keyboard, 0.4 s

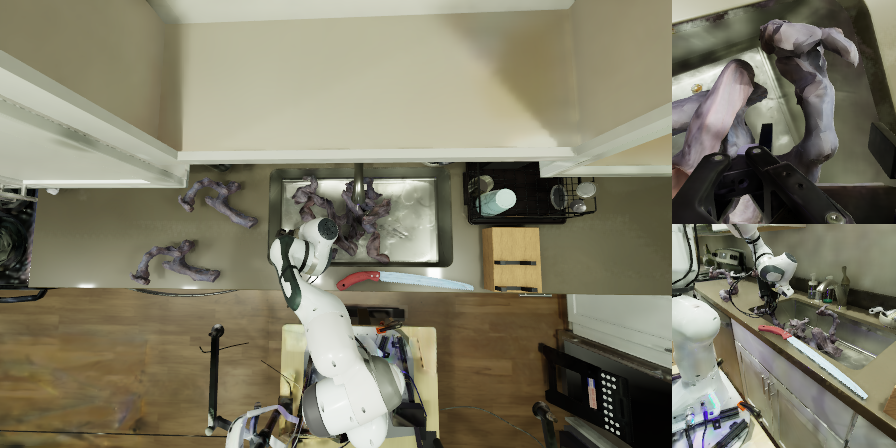R -255 1148 42, -53 84 -8, -81 -48 35, 71. Camera 1150, -6 99 10, 100 6 0

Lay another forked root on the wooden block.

> a7 f10 s1 x5
